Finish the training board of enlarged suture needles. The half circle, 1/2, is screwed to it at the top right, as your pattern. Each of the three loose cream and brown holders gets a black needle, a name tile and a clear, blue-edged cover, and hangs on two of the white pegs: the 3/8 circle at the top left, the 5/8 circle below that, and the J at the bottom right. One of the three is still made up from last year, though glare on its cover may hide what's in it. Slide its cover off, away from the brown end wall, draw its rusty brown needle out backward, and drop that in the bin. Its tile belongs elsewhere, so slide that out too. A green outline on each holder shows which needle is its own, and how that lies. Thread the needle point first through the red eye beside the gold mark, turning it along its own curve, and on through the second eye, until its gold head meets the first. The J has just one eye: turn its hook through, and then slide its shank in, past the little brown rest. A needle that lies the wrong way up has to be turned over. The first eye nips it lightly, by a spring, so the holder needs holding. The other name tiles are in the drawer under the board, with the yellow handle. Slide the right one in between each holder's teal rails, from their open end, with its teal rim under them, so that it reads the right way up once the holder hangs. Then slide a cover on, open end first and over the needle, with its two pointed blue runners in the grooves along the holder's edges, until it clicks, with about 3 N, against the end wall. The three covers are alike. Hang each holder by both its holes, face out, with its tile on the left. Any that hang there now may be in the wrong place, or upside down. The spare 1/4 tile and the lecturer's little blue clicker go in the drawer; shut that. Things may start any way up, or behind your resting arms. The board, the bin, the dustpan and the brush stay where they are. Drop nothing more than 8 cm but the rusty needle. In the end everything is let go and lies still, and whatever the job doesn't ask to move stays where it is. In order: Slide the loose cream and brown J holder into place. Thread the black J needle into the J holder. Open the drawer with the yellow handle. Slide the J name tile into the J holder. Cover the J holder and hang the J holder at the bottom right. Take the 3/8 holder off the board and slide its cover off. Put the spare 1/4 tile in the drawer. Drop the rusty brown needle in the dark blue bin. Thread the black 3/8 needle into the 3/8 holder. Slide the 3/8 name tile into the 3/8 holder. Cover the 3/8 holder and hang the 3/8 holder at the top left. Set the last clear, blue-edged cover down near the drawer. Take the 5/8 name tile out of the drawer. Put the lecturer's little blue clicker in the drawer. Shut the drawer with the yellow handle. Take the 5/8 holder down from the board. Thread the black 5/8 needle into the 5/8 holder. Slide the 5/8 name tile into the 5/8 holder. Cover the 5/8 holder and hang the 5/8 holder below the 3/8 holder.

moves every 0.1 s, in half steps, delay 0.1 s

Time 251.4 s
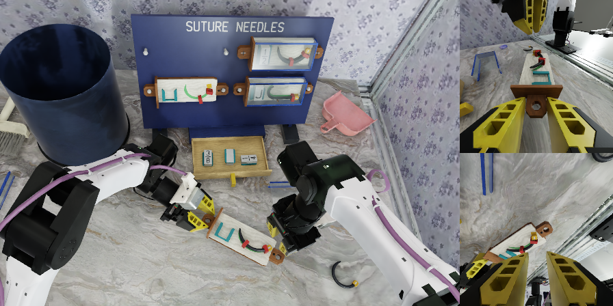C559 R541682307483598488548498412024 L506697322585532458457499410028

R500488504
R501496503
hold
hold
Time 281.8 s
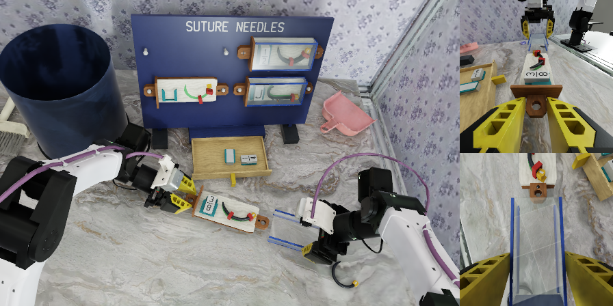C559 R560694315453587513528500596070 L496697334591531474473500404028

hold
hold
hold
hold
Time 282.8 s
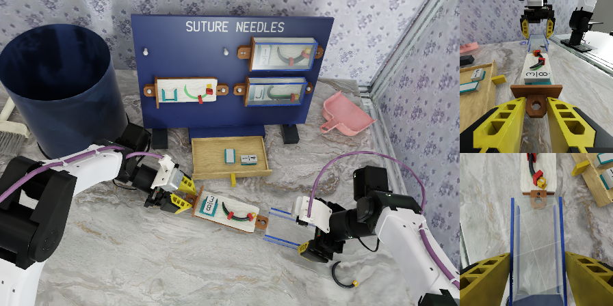C559 R556693316452587514525499597070 L496697334591531474473500404028

R477504508497508501490
R489504506497508501490
R493502506498506499490
R496502505
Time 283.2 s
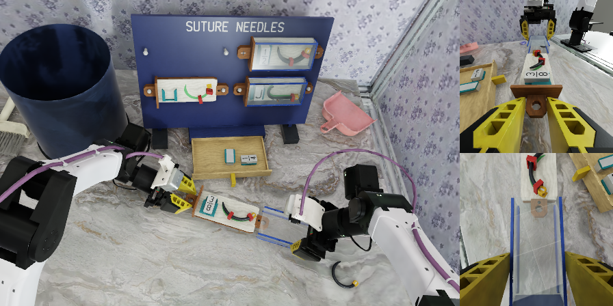C559 R554693316451586514528500596070 L496697334591531474473500404028

R497502503
R497502503
R499502502
hold
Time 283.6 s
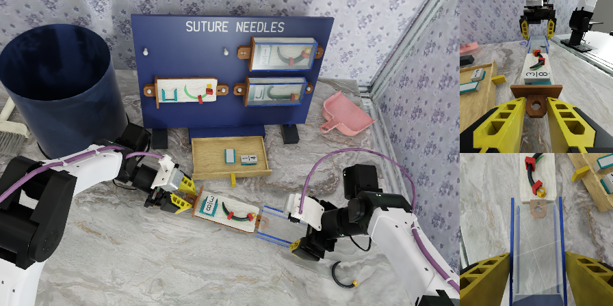C559 R553693317451586514528501596070 L496697334591531474473500404028

hold
hold
hold
hold
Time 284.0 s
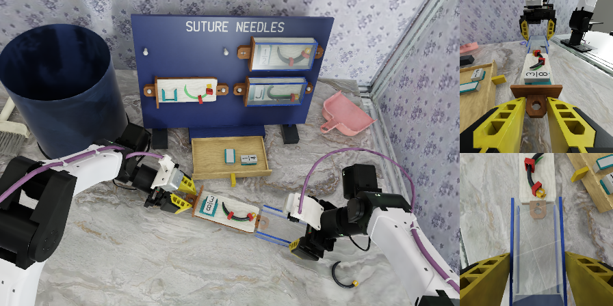C559 R553693317451586514529501596070 L496697334591531474473500404028

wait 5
R494504504
R485504509
R485504509
R492504508
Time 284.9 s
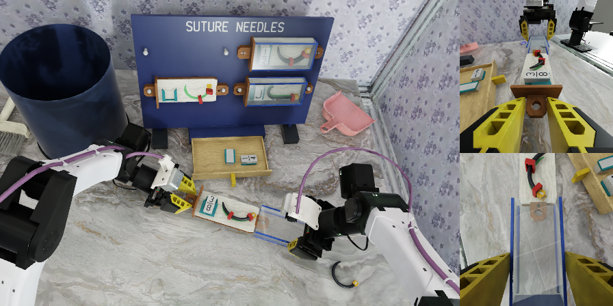C559 R552694317452587514528500596070 L496697334591531475473500404028

R498502506
R498502506
R498502504
R498502504
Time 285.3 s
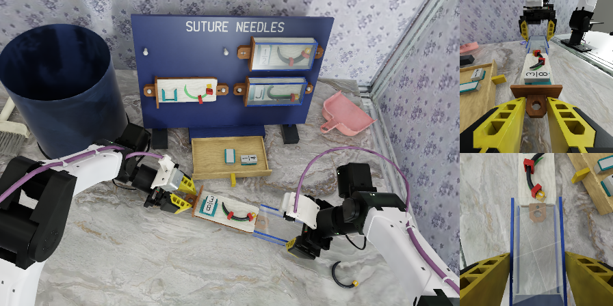C559 R552694317452587514528500596070 L496697334591531475473500404028

hold
hold
R499496502
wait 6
R499496502
R498496504
R498496504
R498496504
hold
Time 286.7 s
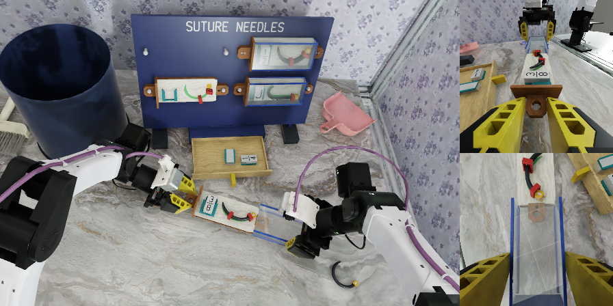C559 R552694318452587514529500596070 L496697334591531475473500404028

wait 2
R492500503503498499490
R485498505
R481498503
R483500504
R490500502
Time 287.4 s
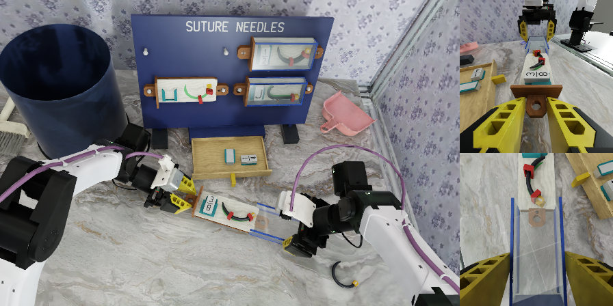C559 R549694318452587514527499596070 L496697334591531474473500404028

hold
hold
hold
hold
